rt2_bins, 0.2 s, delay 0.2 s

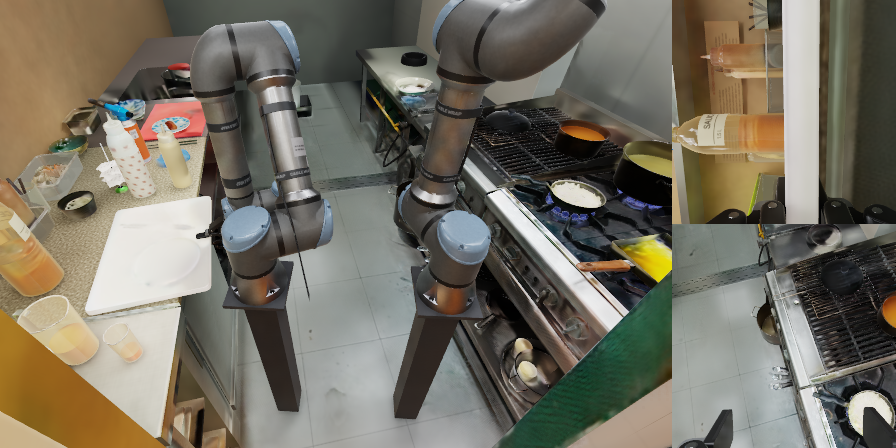R 378 -474 698, 48 2 -88, -1 -100 -3, 88. L 137 455 10, -32 95 0, 0 0 -100, 19. Camera -564 3 728, 74 5 -67, 6 -100 -1

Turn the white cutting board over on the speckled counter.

0 128 128 128 128 128 128 0 128 128 134 123 126 128 255
